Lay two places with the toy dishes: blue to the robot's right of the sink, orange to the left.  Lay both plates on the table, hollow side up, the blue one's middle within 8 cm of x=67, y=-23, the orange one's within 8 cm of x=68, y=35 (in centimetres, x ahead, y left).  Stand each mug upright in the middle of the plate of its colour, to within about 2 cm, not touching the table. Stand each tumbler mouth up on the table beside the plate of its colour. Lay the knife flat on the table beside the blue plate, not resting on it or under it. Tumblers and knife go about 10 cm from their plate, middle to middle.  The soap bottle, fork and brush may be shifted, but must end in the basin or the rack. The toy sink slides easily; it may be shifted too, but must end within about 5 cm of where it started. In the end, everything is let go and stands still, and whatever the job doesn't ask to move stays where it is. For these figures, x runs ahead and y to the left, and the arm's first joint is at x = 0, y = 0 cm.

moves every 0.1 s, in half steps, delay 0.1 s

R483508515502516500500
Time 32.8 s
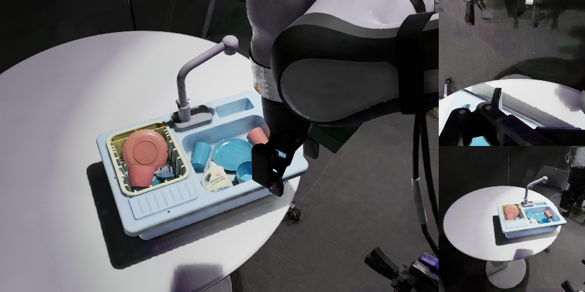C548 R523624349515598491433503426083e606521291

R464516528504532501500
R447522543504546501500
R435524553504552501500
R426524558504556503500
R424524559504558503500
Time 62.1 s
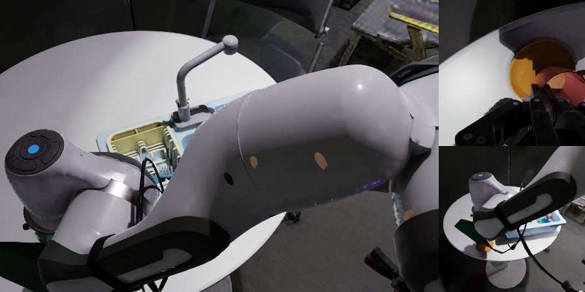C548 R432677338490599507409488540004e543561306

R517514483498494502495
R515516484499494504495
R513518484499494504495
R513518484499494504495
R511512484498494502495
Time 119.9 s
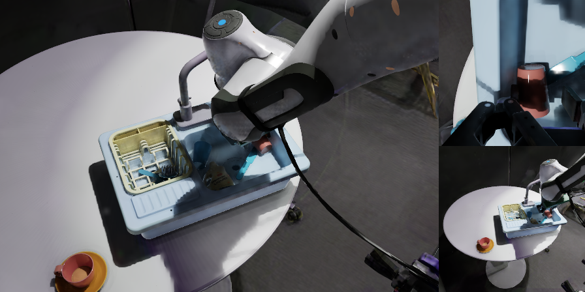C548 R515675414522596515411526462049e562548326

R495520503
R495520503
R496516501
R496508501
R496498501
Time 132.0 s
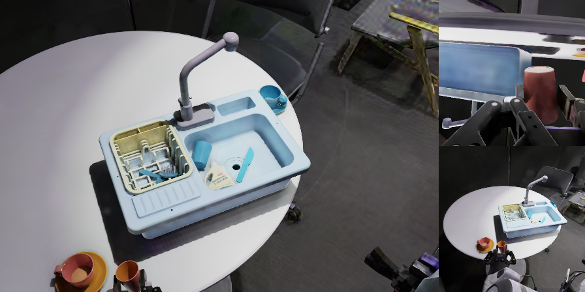C548 R454675334483523596402505482039e543568263

R491496517489496502490
R489496518487496502490
R488496520486496501490
R488496520485496503490
R490496521487494502490
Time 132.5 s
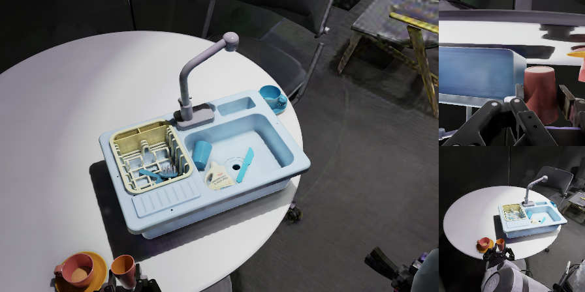C548 R452675336481530594402503479039e544565266

R493500517489496502490
R495506515491496502490
R498512510494498501490
R501518508
R501514506
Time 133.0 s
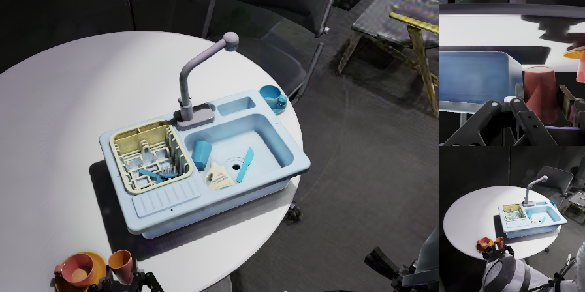C548 R450675338479535591403501477039e544563269

R499518506
R497522506
R497520506
R497524508
R497528508
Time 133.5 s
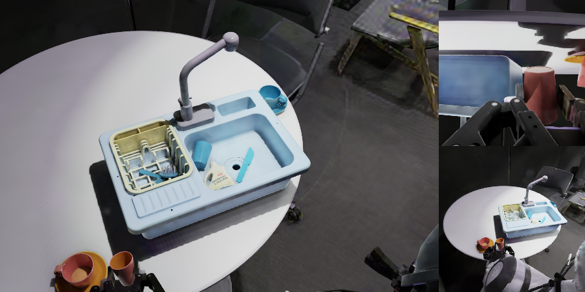C548 R451677338478536591403501476039e544563269

R495526507
R495530507
R493532507
R491528506
R489524506501502506490
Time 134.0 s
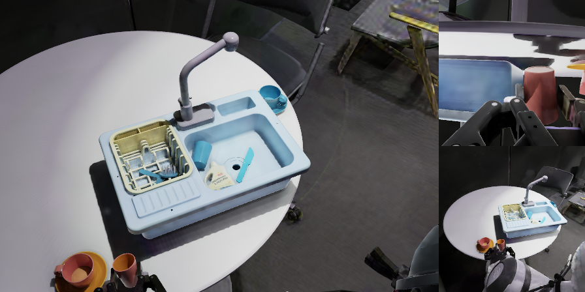C548 R452679338479536591403503476039e543564269

R487518506501502506490
R487516506501502508490
R485514505501502508490
R485514505501502508490
R487514506
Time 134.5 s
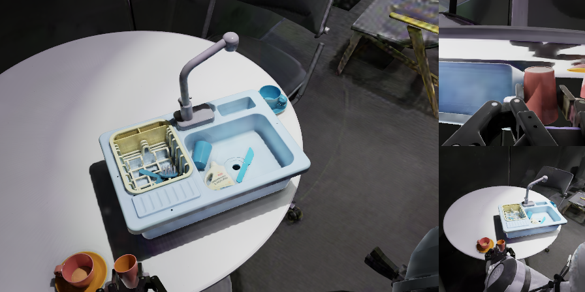C548 R452680338479536591403502476039e543565269

R489512504
R493506503
hold
hold
R502496498
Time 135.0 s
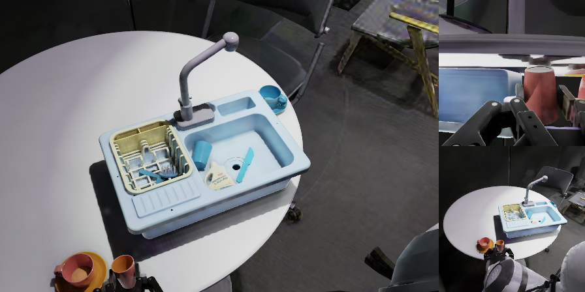C548 R450682339478535591403500477039e542568269

R504496499
R504496499
R504496499
R504496499
R504496499
R504496501
R504496501
R504496501
R504496501
R504496501
R504496501
R504496501
R504496501
R504498501
R504498501
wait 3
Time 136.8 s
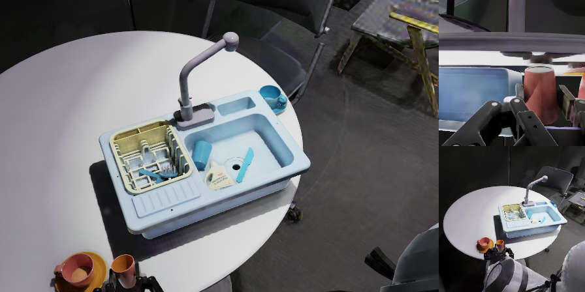C548 R450682339478535591403500477039e542567269

hold
hold
R500500498500500500525
R500500498500500500525
R500500498500500500525
R500500498500500500519
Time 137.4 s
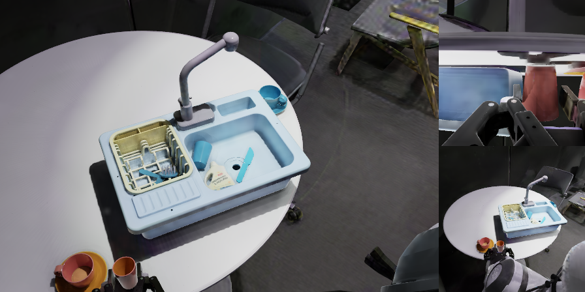C548 R450682339478535591403500477048e542567269

R500500498500500500511
hold
hold
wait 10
R500474500
R501450496
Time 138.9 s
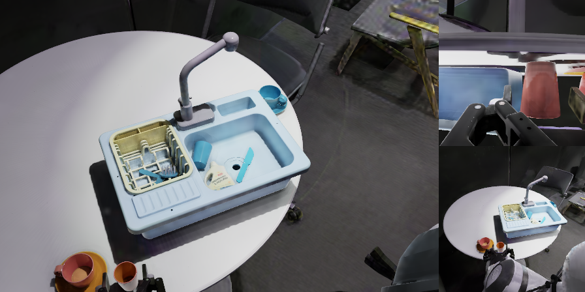C548 R450682338478535591403500477063e542566269

R504418499490502500500
R510398502480506498500
R525392517468512498500
R541396530456516498500
R556430547450516497500
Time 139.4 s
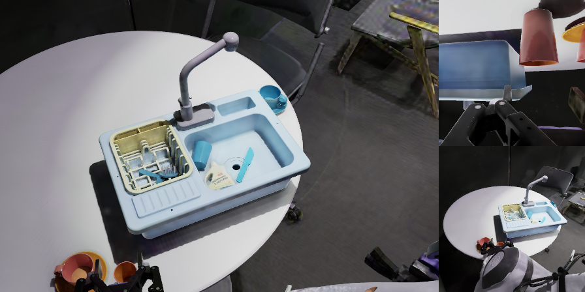C548 R451667339481540590402496481063e548556273

R568460559447514498500
R567484555453512500500
R569500555455512500500
R566504553455512500500
R562504550457510500500
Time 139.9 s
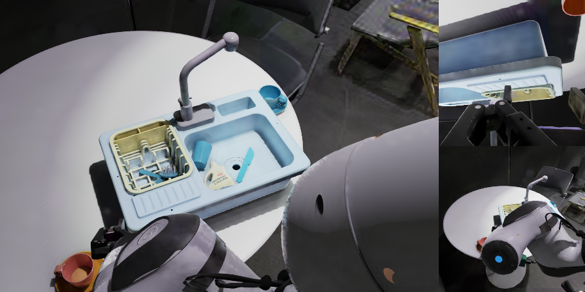C548 R462658351490562578400492494063e559541285

R559500554457510502500
R561498558457510502500
R557496555459510503500
R557494557458510505500
R554492559458510505500
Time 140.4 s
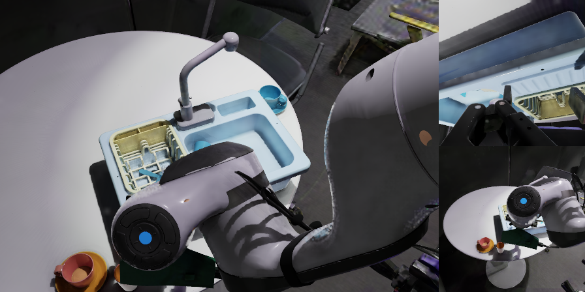C548 R475658363497578562400493505063e566535294

R551492556460510507500
R552492560462510507500
R551492564462510507500
R550492562464510508500
R547490566464512508488
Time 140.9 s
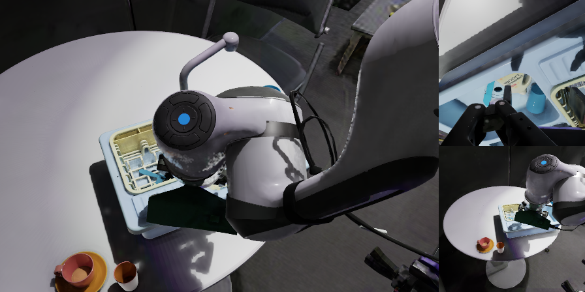C548 R487657374502591542401495516063e573532302

R548490570464512510488
R547490568464512508490
R550488572464512506488
R549486576465512504489
R541484577467512504491
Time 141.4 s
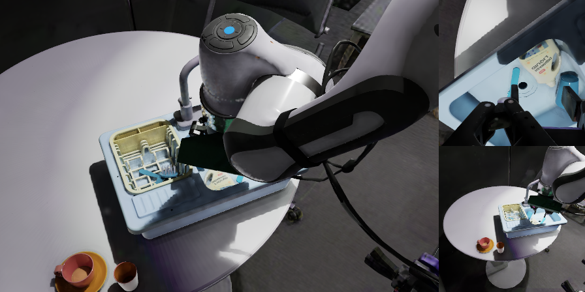C548 R500656385502598520403496525045e577531309

R535500576469512504493
R529520574469512504493
R512552559479508504494
R496570546487504502500
R484578532494502501500
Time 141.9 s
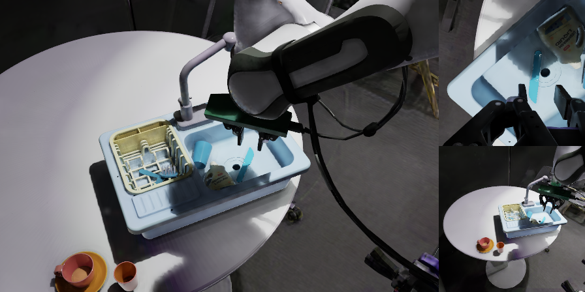C548 R510657394501600502405500532033e578532315

R475558526
R472548529
R475540536503502507500
R477536536503502507500
R479534537503502507500
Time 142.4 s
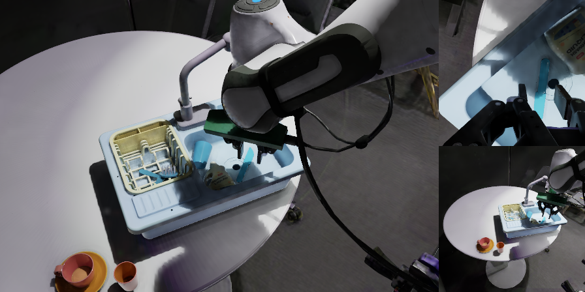C548 R510666393503600499405503532033e574536319

R481532535503502507500
R481532535503502507500
R481530535503502507500
R482530533501502506500
R482526533501500506500
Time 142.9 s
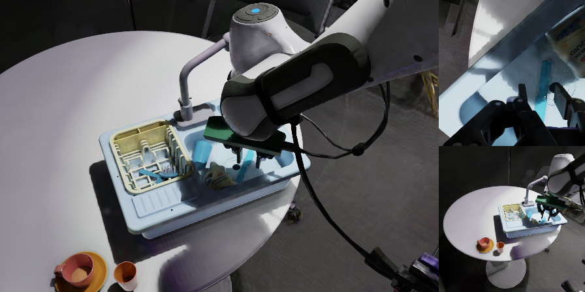C548 R510670393503600499405503533033e572537320

R481520535503500507500
R481514535503502507500
R481512535503502507500
R481510535503502507500
R481510535503502507500
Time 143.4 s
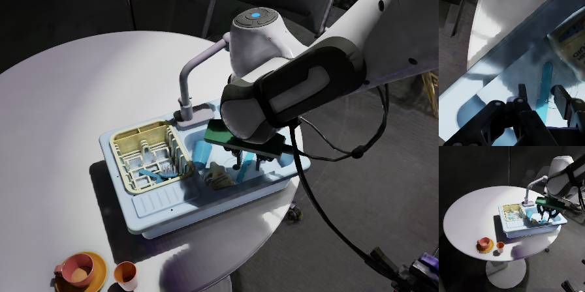C548 R510672394502600499405503532033e571538321

R484510530
R490510521
R492506511
R495502503
hold
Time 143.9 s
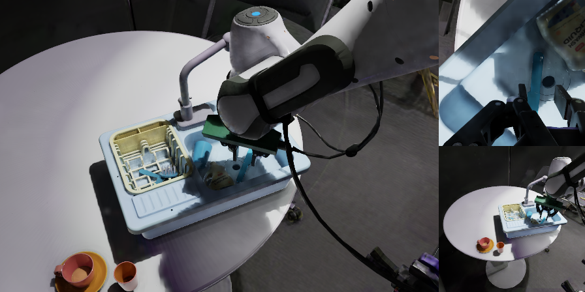C548 R508674398500600500406500533033e570540323

R501496496
R503496496
R503496496
R503496496
R503496496
R503496496
R503496496
R503496496
R503496496
R503496496
R505496497
R505498495
